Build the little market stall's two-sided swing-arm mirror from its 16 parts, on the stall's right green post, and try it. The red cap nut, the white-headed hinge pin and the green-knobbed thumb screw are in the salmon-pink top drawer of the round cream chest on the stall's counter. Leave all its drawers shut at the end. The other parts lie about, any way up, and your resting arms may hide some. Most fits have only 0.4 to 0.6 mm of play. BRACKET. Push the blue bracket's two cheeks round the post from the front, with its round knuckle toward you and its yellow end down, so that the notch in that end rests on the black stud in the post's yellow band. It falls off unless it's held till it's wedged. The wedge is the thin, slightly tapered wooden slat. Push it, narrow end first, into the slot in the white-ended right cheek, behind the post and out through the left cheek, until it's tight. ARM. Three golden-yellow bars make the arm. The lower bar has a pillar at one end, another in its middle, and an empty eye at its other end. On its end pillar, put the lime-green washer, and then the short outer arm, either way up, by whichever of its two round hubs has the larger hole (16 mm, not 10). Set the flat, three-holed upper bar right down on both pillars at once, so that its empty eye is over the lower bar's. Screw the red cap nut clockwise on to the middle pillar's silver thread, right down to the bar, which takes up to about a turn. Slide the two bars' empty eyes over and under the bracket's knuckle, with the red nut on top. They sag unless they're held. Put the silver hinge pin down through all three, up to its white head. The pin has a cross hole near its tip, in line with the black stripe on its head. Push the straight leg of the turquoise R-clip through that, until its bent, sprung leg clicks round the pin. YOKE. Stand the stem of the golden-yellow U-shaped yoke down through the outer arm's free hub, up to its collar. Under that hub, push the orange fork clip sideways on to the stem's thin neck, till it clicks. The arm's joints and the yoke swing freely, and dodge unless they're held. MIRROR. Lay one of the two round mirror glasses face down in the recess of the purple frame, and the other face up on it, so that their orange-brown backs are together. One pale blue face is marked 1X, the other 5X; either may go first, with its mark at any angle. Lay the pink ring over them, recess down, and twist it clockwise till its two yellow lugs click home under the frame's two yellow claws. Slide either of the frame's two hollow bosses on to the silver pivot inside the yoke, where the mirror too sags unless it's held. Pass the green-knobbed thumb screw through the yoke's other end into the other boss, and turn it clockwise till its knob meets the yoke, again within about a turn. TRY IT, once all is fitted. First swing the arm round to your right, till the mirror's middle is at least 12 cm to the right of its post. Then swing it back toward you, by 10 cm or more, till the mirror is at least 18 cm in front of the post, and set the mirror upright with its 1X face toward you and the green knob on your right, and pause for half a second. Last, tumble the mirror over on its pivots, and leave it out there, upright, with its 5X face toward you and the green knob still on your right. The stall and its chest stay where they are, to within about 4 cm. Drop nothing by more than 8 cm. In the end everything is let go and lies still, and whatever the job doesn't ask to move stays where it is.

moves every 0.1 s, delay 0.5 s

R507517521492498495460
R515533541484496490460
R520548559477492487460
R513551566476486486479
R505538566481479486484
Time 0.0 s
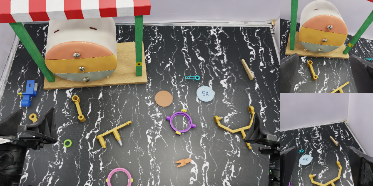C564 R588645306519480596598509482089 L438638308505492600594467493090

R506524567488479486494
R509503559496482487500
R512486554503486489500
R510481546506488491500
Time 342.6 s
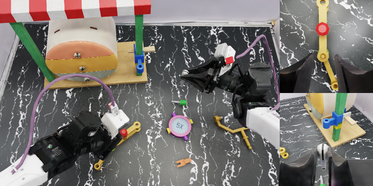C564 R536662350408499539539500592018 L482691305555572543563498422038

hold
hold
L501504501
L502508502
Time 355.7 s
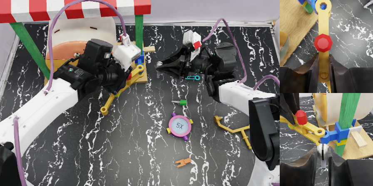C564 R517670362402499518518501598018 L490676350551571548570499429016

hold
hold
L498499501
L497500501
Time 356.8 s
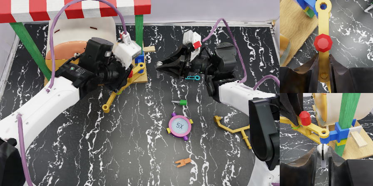C564 R517670362402499518518501598018 L490676351552571548570498429016

hold
R491477501
R482455502500500501490
R478447503
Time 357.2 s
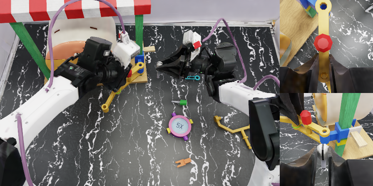C564 R517670362402499518518501598018 L489676351552571549570498429016

R477444501
R483455498
R489468499
R492475500499502501490
R492475500
R490474499
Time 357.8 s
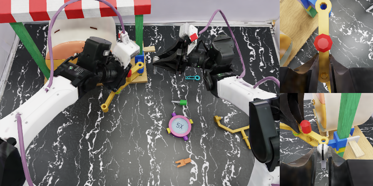C564 R511661364401499516516501599018 L489676351551571549570498429016

R488475499501502502490
R488478499501502502490
R488479499501502502490
R489479501502502502490
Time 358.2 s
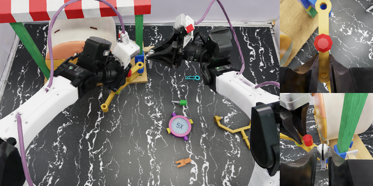C564 R509656364401499517517502599018 L489676351551571549570498429016

R489480501502502502490
R488481501502501502490
R488484501
R490490501
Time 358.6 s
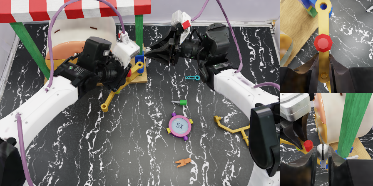C564 R506654365401499517517503599018 L489676352551571549570499429016

R492497502
R495502502
R496504503
R496506503
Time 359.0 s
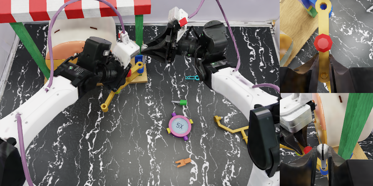C564 R503650365401498517517501599018 L489676352551571549570499429016

R496506502
R496506502
R496505501
R497506501
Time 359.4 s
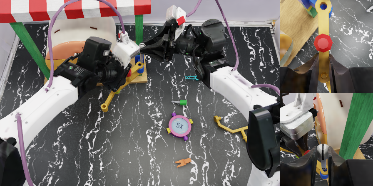C564 R502649365401497516516500599018 L489676352551571549570499429016

R497505500
R497505500
R497505500
R497506500
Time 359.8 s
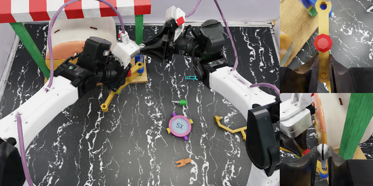C564 R502651365401498517517501599018 L489676352551571549570499429016

R497506500
R497505500
R498504500
hold
